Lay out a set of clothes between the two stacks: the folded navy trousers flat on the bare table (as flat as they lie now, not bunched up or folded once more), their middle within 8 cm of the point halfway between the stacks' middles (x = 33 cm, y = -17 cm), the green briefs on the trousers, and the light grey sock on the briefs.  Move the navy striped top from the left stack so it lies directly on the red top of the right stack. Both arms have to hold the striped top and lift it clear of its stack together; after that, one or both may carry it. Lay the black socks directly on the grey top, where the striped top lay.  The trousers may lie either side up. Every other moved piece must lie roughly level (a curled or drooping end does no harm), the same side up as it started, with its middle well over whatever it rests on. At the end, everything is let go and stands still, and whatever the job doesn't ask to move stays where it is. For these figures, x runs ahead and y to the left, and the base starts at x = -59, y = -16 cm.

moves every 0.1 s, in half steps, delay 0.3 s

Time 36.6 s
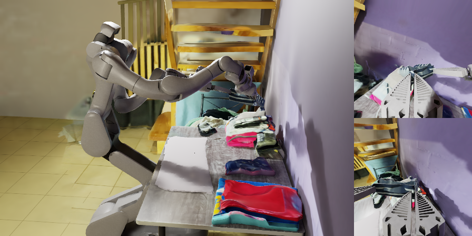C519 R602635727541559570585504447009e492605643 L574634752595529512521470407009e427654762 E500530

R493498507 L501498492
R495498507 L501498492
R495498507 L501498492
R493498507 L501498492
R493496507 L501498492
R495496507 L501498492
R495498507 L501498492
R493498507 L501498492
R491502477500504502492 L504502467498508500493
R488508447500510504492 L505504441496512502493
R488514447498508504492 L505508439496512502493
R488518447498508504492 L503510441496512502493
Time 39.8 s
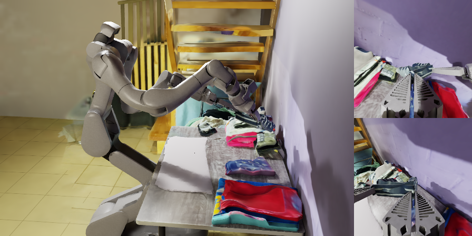C519 R596645666553571547561506421009e480611614 L578643699589538476493461408008e441653755 E500530

R489514445499508506492 L504506435496512502493
R488518433499510508492 L503508421495514505493
R489514457501506506492e486484471 L501504445496510502493
R491514457501506506492e486482469 L501504443496510502493e526494501
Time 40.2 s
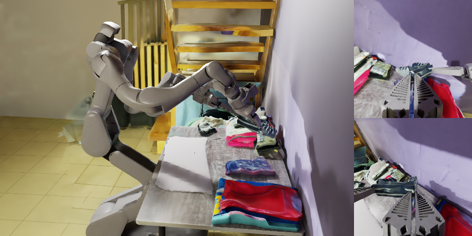C519 R595647654554573542556506418009e478609608 L579645688586540469487458410008e446652754 E500530

R493512440499508506492 L502506429494512503493e532492500
R492514434499510506492 L505506425495512505493
R491510463500506504492 L504504451496508502493
R493512459500506504492 L503502445496510502493
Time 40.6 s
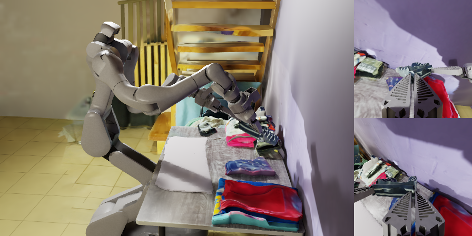C519 R594650642554576538551507414009e475606603 L579648676583542463483456412008e451651752 E500530

R491516445501506506492e487480477 L504508433495512505493
R492520432499508506492e489476475 L505508421495514505493e544484495
R497504456500506504492 L503498443494510503493e535488506
R496506464502506504492 L506502451496508502493
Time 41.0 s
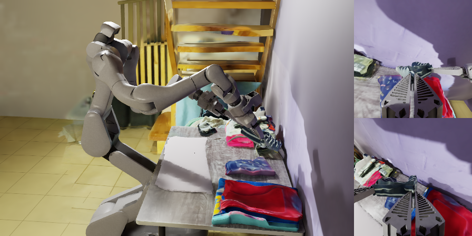C519 R593653631553578533546507411009e473605600 L581651666579544458479454413008e456649750 E500530

R494514452501506506492 L509508439497510504493
R492520436499508508492 L507508423497512504493
R497508460500506504492 L504498447496508502493
R497508462502506504492 L504498447496508502493e539482503
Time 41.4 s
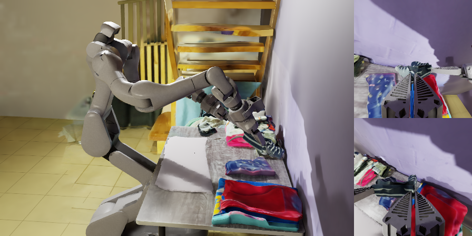C519 R593655619553580529540507409009e472602597 L582653655575546452475452416008e462647749 E500530

R496514448501508506492e497482490 L506506433495510505493e549474502
R495514440501508506492e499478490 L512510430497512504493
R498500466 L508498453496508500493
R498504464500506502492 L506496447494508503493
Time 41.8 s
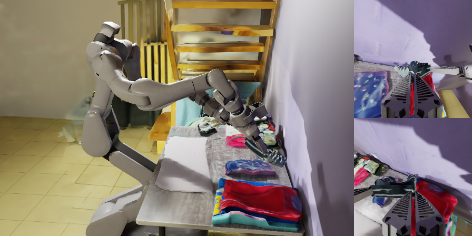C519 R592659607551582525535507406009e472600596 L583656643570547447472450418008e469643747 E500530

R496514448501508506492 L506506433495510505493
R496516436501508506492 L507506421495512505493e553456486
R502504466 L506496449496508502493e542468499
R501510474502504504492 L509504459496506502493
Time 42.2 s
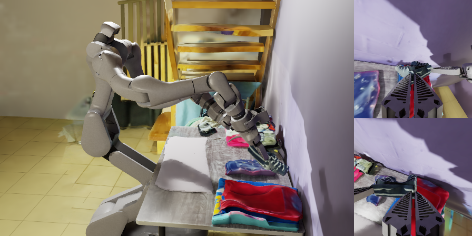C519 R591661596550584521529507405009e472597595 L585659633566548442468448421008e476638745 E500530

R495526460501506506492 L503518443497508504493
R494528454501508506492 L502518435497510504493
R491540473500504504492 L494532454497506504493e527470491
R485556490500502504492 L486550471497504504493e514486500
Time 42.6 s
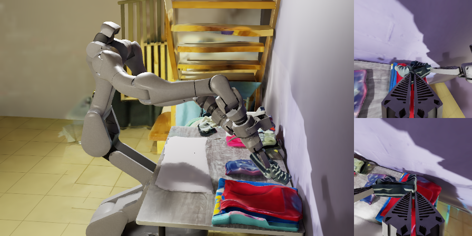C519 R590665585548586518524507403009e474595596 L586663622561550438466446423008e483632743 E500530

R487548506 L490540487
R479548511503498506492 L481538492497502506493
R473554509503498506492 L469544492497500506493
R461558509503498508492 L459550491497500506493
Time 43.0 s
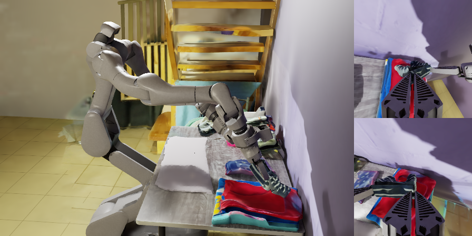C519 R588673577546587515520506402009e475597598 L584671614557551435464444425008e487628740 E500530

R457552507501498508492 L456544489497500506493e487516508
R475530509 L473522491e499504508
R478526515 L479518496498500504493
R476526515504500503492 L477520497
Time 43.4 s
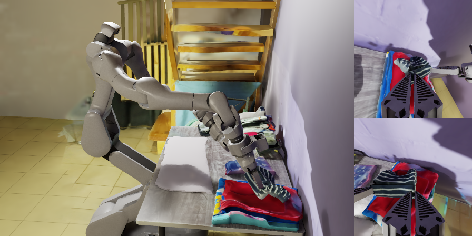C519 R582682576543589514520506402009e473600597 L579681613555553435467442425008e485630740 E500530

R471530510503500506492 L471520491497502504493
R483518512 L481510492
R485516512 L483506492
R485516510 L483506492
